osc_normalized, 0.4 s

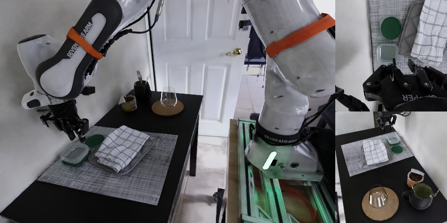R 652 162 117, 2 -3 -100, -100 -3 -2, 38. Camera 170 510 521, 29 -79 -54, -95 -31 -5

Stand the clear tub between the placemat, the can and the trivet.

[-0.001, 0.007, 0.000, 0.003, -0.002, 0.007, 0.10]
